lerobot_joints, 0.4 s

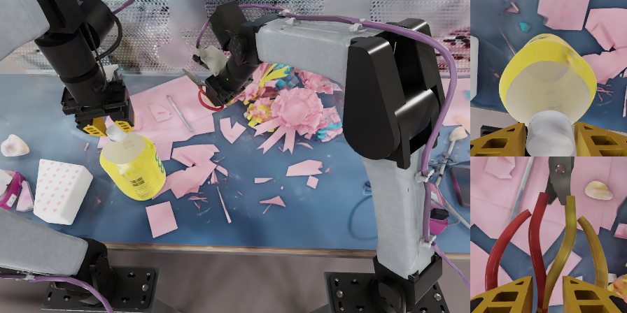R joints 36 124 106 -41 -8 -12, 425 66 125, 33 41 -85, 77 -64 -1, 16. L joints -5 84 82 -86 0 -19, 246 247 200, 3 0 -100, 23 -97 1, 31. Camera -83 -3 566, 59 4 -81, 3 -100 -2
{"right_j1.pos": 35.9, "right_j2.pos": 124.0, "right_j3.pos": 105.9, "right_j4.pos": -41.0, "right_j5.pos": -7.9, "right_j6.pos": -11.8, "right_grip.pos": 18, "left_j1.pos": -5.3, "left_j2.pos": 84.2, "left_j3.pos": 81.7, "left_j4.pos": -85.8, "left_j5.pos": 0.0, "left_j6.pos": -18.8, "left_grip.pos": 33}

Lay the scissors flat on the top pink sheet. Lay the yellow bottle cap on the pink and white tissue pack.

{"right_j1.pos": 37.6, "right_j2.pos": 143.9, "right_j3.pos": 131.1, "right_j4.pos": -48.2, "right_j5.pos": -5.3, "right_j6.pos": -9.0, "right_grip.pos": 0, "left_j1.pos": -5.1, "left_j2.pos": 85.0, "left_j3.pos": 81.3, "left_j4.pos": -86.6, "left_j5.pos": 0.2, "left_j6.pos": -18.1, "left_grip.pos": 0}
